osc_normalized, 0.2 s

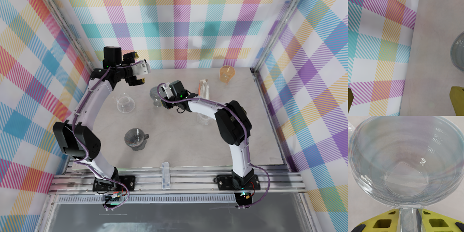R 437 57 83, 48 56 -68, 63 -76 -18, 15. L 488 171 290, 73 -40 -55, -65 -19 -73, 93. Camera -108 1 854, 50 1 -87, -1 -100 -1

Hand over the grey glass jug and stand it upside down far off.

[-0.002, 0.010, -0.136, -0.032, -0.071, 0.000, 1.00, 0.021, 0.282, -0.182, 0.075, 0.296, 0.056, -1.00]
